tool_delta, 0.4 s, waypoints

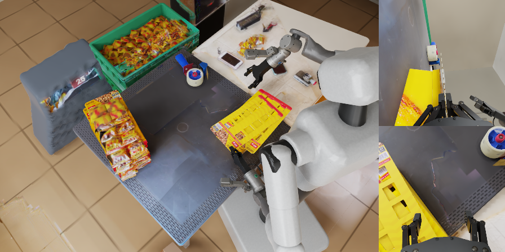R 260 1091 891, -57 82 -7, -15 -2 99, 70. L 168 1210 594, -49 1 87, 1 -100 1, 2. Camera 1293, -2 86 51, 100 2 0

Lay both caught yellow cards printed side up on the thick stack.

R500500500500500500501 L499499500500500500526
